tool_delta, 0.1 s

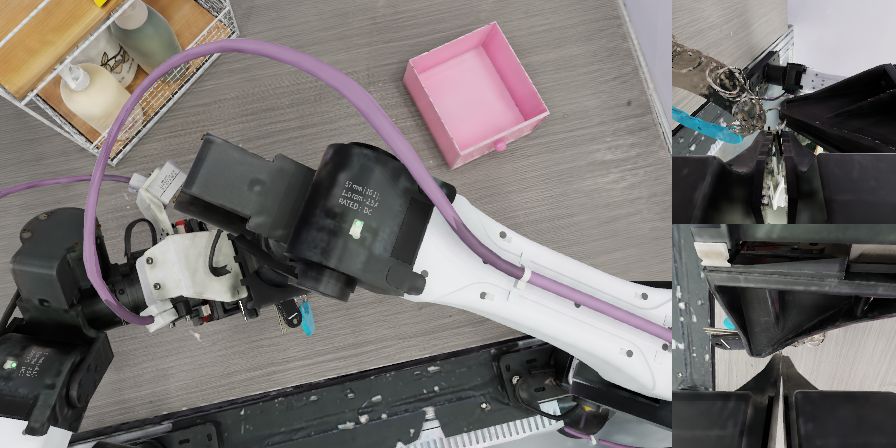R -54 519 46, -40 90 -17, -34 2 94, 3. L -71 528 31, 87 38 32, 38 -92 5, 7. Camera 764, 0 98 18, 100 0 0

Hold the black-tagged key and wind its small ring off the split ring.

R499502500500500501497 L500500500500500500493
